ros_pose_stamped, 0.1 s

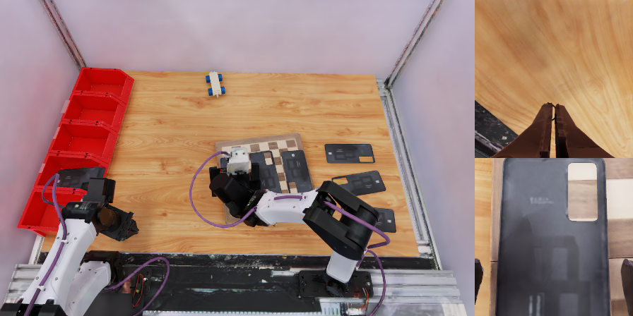R 297 -19 54, 86 11 -49, 13 -99 0, 91. L 133 268 45, 23 -1 -97, 90 -39 22, 2. Camera -157 -26 992, 49 0 -87, 2 -100 1
right_pose: {position: {x: 0.2968, y: -0.0185, z: 0.0539}, orientation: {x: -0.862, y: -0.055, z: -0.503, w: 0.032}}
right_gripper: {position: 0.0914}
left_pose: {position: {x: 0.1328, y: 0.2679, z: 0.0445}, orientation: {x: 0.828, y: 0.549, z: 0.093, w: 0.070}}
left_gripper: {position: 0.0025}

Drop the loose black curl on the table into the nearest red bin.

right_pose: {position: {x: 0.2968, y: -0.0185, z: 0.0538}, orientation: {x: -0.862, y: -0.055, z: -0.503, w: 0.031}}
right_gripper: {position: 0.0916}
left_pose: {position: {x: 0.1322, y: 0.2682, z: 0.0443}, orientation: {x: 0.830, y: 0.547, z: 0.095, w: 0.064}}
left_gripper: {position: 0.0000}
